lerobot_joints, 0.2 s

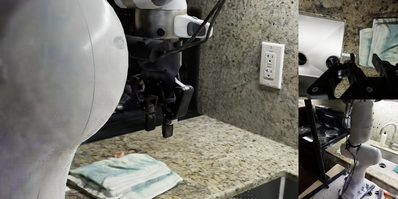R joints 11 -6 24 -149 5 144 24, 358 245 153, -2 1 -100, -13 99 1, 41. Camera -74 -308 409, 57 77 -28, 80 -60 0
{"j1.pos": 10.8, "j2.pos": -6.4, "j3.pos": 23.6, "j4.pos": -149.2, "j5.pos": 4.8, "j6.pos": 144.1, "j7.pos": 23.7, "grip.pos": 47}

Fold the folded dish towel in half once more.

{"j1.pos": 10.8, "j2.pos": 0.4, "j3.pos": 24.6, "j4.pos": -148.6, "j5.pos": -0.7, "j6.pos": 150.1, "j7.pos": 29.5, "grip.pos": 47}
